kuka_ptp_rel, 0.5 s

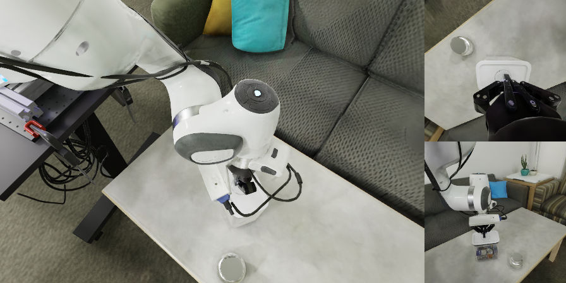R joints -27 64 28 -100 -55 150 -13, 599 41 182, -1 0 -100, -75 66 0, 1. Camera 665 -222 814, -25 46 -85, 88 48 0

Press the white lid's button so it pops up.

PTP_REL {A1 0.96, A2 3.35, A3 -0.52, A4 3.79, A5 -0.18, A6 -0.06, A7 -1.35}
GRIP(1.6)
